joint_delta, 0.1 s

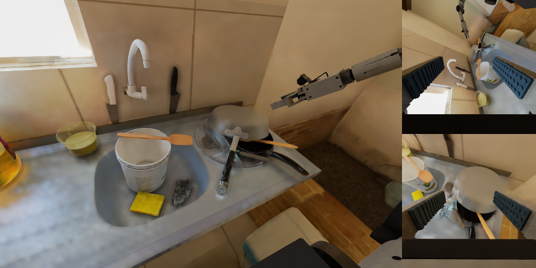R joints 84 41 95 87 -24 38 -36, 512 -476 236, 65 28 -70, 39 -92 0, 76. L joints -114 52 116 -116 -36 -75 -6, 406 273 381, 20 -95 -24, -48 12 -87, 76. Base. Head -24 39. Camera 159 -19 484, 70 -35 -63, -39 -92 8

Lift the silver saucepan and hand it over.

R512519484528495464538480 B500500500 E501500
